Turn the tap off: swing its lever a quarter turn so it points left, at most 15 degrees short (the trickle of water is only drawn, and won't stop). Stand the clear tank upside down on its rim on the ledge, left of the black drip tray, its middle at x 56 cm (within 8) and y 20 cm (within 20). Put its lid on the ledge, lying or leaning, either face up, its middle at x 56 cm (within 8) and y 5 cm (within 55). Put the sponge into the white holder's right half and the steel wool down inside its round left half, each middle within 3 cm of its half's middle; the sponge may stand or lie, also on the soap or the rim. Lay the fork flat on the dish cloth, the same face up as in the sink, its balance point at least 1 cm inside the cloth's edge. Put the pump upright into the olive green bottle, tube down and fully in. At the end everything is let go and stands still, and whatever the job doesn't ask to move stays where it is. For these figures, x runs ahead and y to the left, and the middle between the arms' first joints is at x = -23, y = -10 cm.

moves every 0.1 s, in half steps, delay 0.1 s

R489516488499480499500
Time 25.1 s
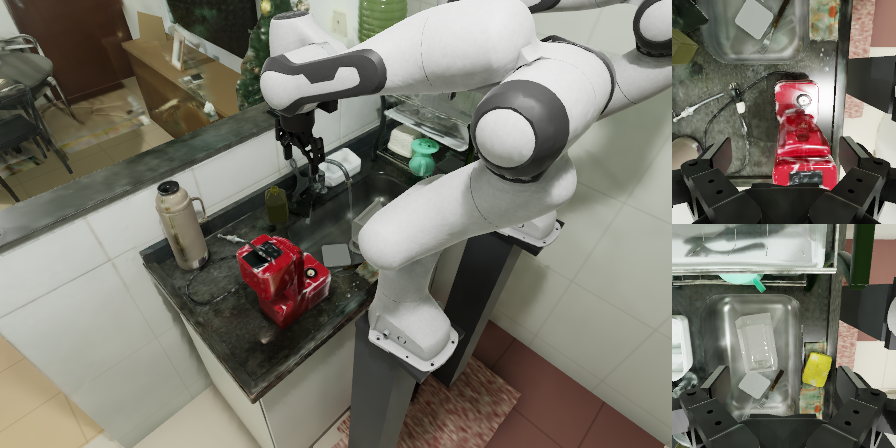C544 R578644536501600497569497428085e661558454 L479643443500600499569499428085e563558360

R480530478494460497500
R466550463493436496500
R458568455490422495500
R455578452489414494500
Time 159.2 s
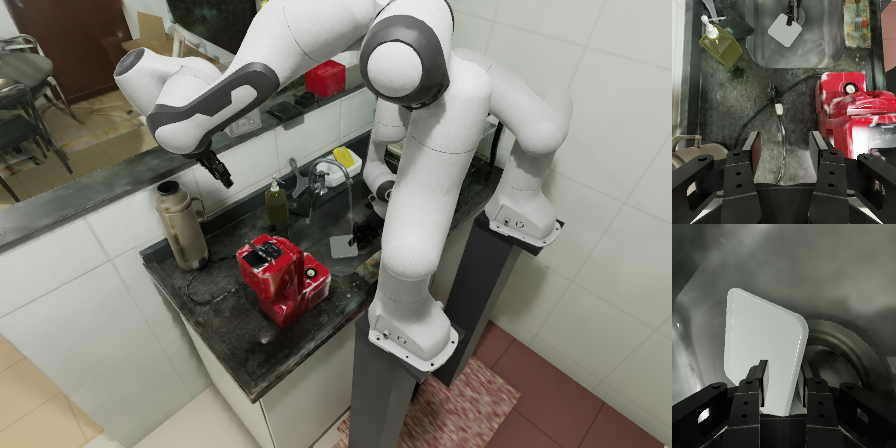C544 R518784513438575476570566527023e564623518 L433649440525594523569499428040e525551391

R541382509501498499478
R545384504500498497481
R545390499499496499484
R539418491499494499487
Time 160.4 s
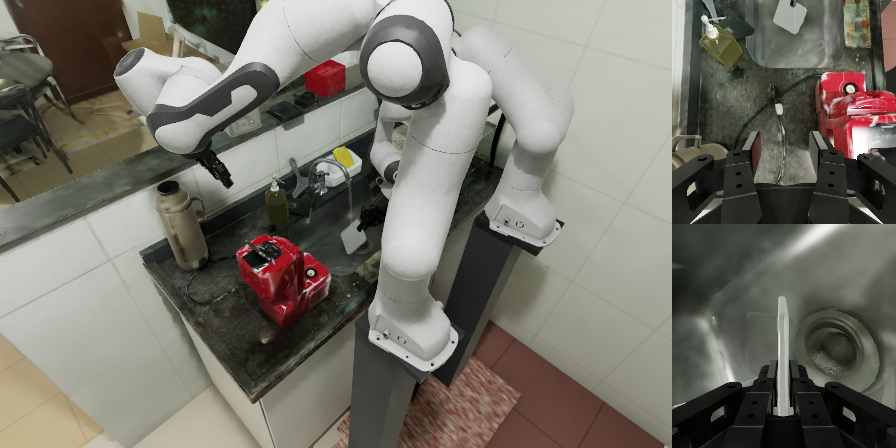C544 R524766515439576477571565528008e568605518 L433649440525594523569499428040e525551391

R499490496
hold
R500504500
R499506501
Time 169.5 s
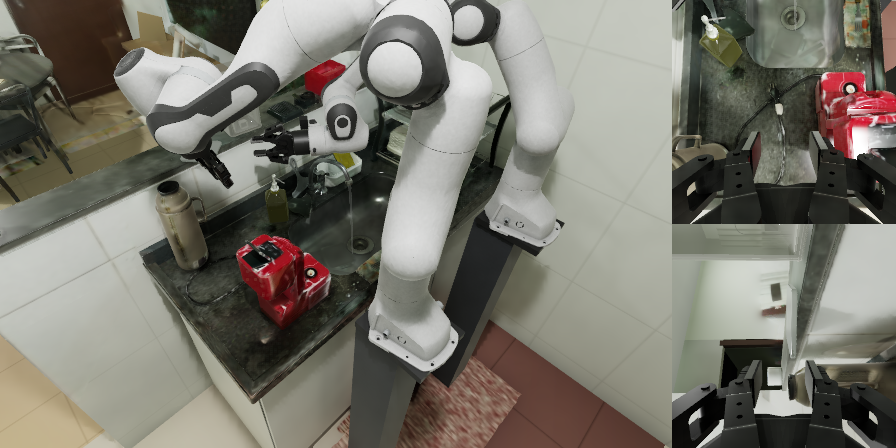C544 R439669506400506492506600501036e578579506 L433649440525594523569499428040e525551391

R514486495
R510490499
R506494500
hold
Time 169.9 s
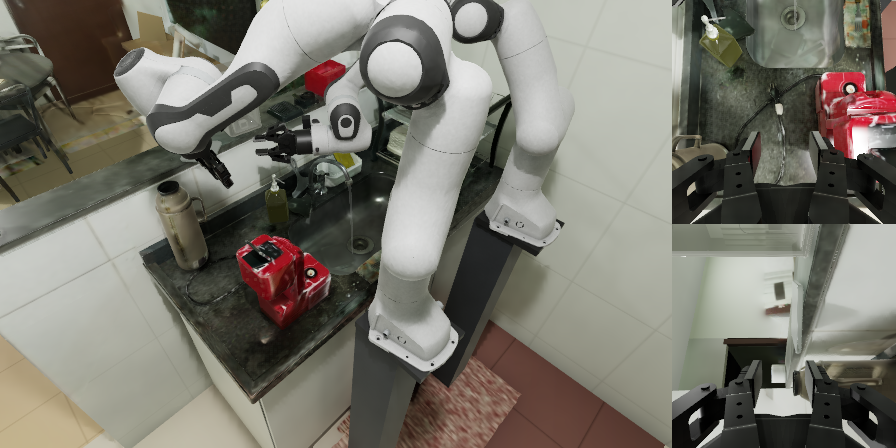C544 R441667505400504492504600501036e580577506 L433649440525594523569499428040e525551391

hold
hold
hold
hold
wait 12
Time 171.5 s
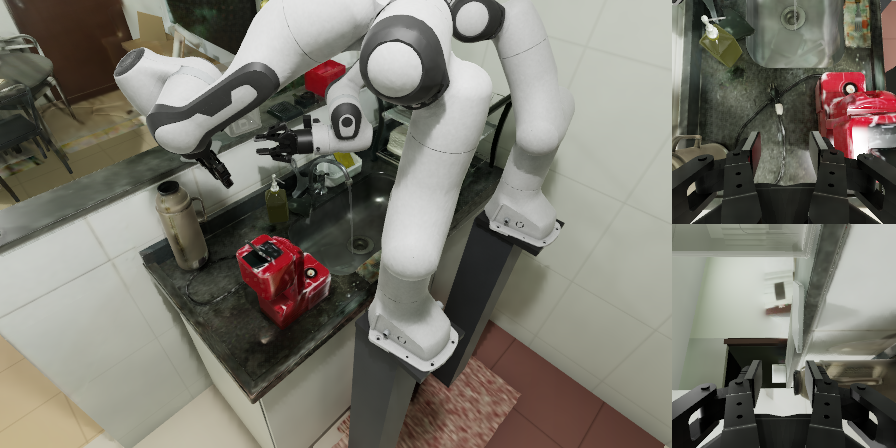C544 R442667505400504492504600501036e580577506 L433649440525594523569499428040e525551391

hold
hold
hold
hold
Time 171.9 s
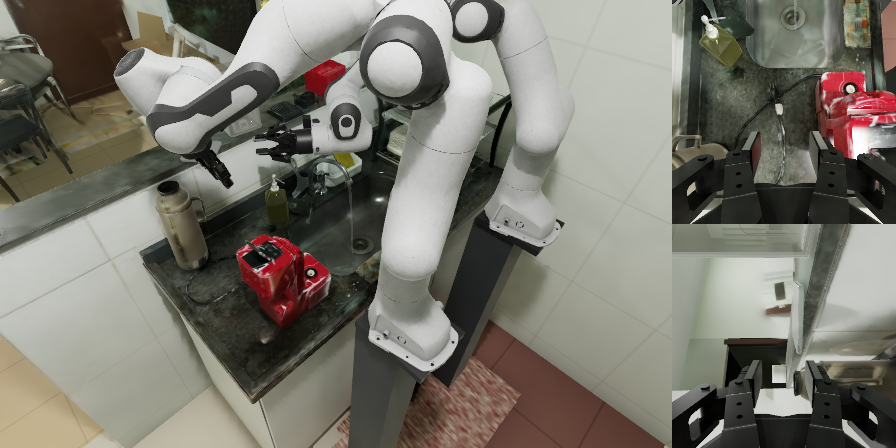C544 R441667505400504492504600501036e580577506 L433649440525594523569499428040e525551391

done
